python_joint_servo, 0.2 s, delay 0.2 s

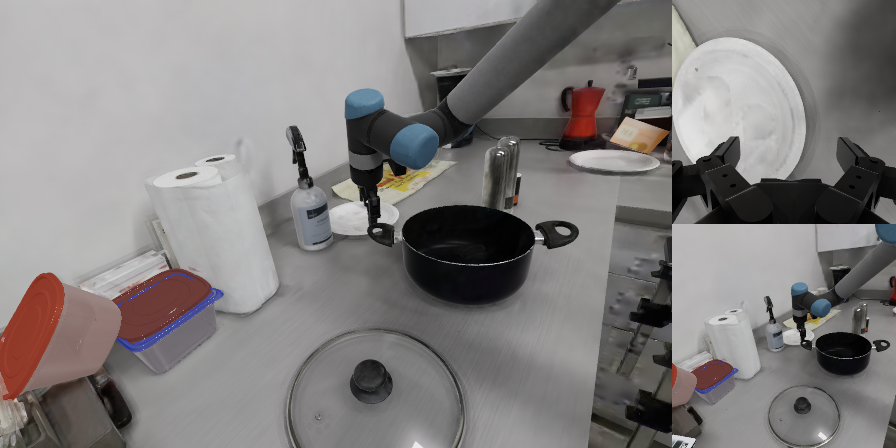R joints -192 -45 86 -147 -101 119, 761 -78 87, 23 -25 -94, -70 63 -34, 85. Camera 318 522 430, 61 -65 -45, -77 -63 -13
arm.servo_j([-3.357, -0.793, 1.503, -2.572, -1.767, 2.070])
arm.gripper.move(0.085)

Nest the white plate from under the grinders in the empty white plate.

arm.servo_j([-3.338, -0.770, 1.486, -2.580, -1.761, 2.129])
